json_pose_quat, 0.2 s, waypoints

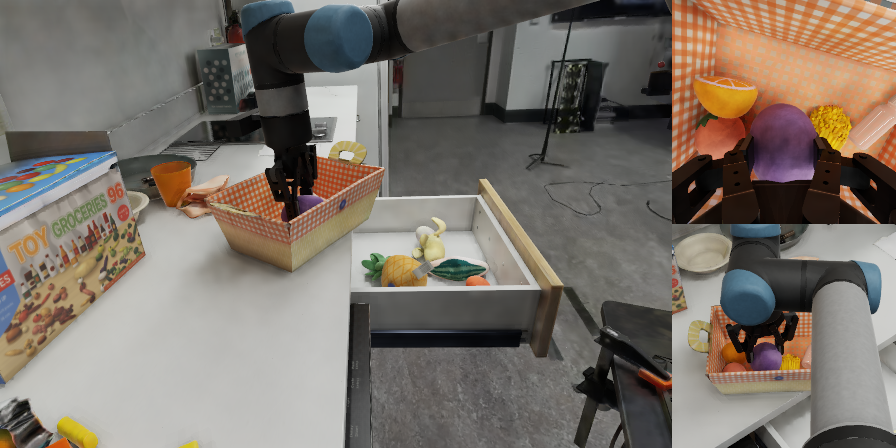R 696 -115 262, -10 1 -100, 3 -100 -1, 46. Camera 379 456 557, 36 -81 -45, -92 -39 -4
{"arm": {"position": [0.696, -0.115, 0.262], "rotation": [0.004, -0.999, -0.016, 0.048], "gripper": 0.046}}

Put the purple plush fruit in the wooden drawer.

{"arm": {"position": [0.699, -0.128, 0.351], "rotation": [0.003, -0.999, -0.015, 0.042], "gripper": 0.005}}
